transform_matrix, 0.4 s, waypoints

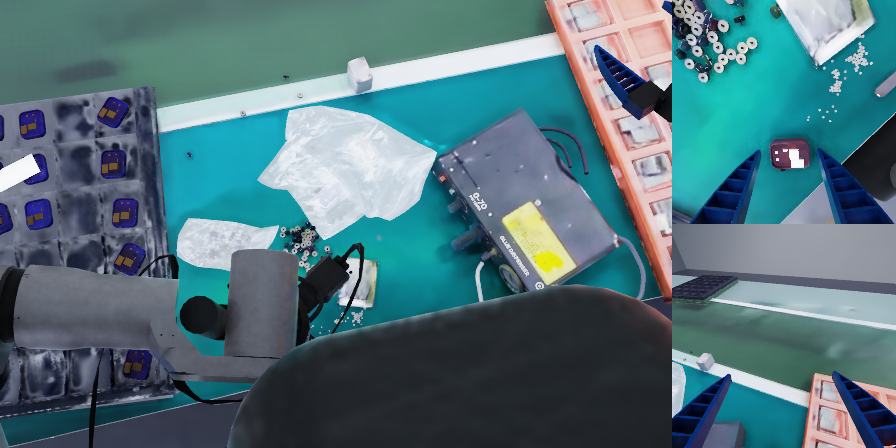R 432 -423 224, 89 36 -29, 37 -93 -2, 102. L 190 70 23, 0 0 -100, -80 -61 0, 56. Camera 129 8 880, 23 -5 -97, -21 -98 0
right matrix: 0.274 0.366 0.890 0.432 0.090 -0.931 0.355 -0.423 0.958 -0.017 -0.288 0.224; gripper: 0.102
left matrix: 0.606 -0.796 0.002 0.190 -0.796 -0.606 0.001 0.070 0.001 -0.002 -1.000 0.023; gripper: 0.056

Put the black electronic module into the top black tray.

left matrix: 0.605 -0.796 0.001 0.189 -0.796 -0.605 0.000 0.069 0.000 -0.001 -1.000 0.016; gripper: 0.055
